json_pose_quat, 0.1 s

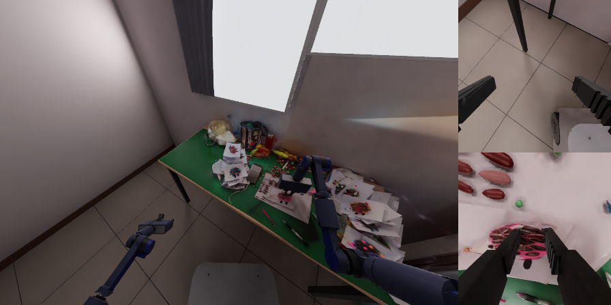R 574 -333 26, -1 0 -100, -22 -98 0, 25. L 463 436 -138, 56 0 -83, 1 -100 0, 82. Base. Camera 176 -1 746, 72 3 -69, 2 -100 -2
{"right": {"position": [0.574, -0.333, 0.026], "rotation": [0.002, 0.994, -0.109, -0.003], "gripper": 0.025}, "left": {"position": [0.463, 0.436, -0.138], "rotation": [0.001, -0.956, -0.006, -0.295], "gripper": 0.082}, "base": [0.000, 0.000, 0.000]}

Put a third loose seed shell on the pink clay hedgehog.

{"right": {"position": [0.573, -0.333, 0.024], "gripper": 0.038}, "left": {"rotation": [0.000, -0.955, -0.007, -0.296]}}
